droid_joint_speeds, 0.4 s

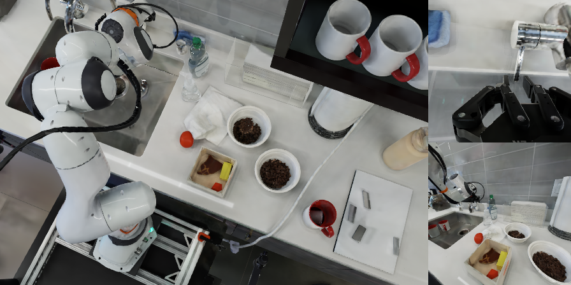R joints 44 39 -26 -114 -18 197 37, 705 296 132, 69 19 -69, -22 97 5, 27. Camera -8 -307 1401, 27 12 -96, 41 -91 0

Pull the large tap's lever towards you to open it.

[0.00, 0.00, 0.00, 0.00, 0.00, 0.00, 0.00, 0.68]
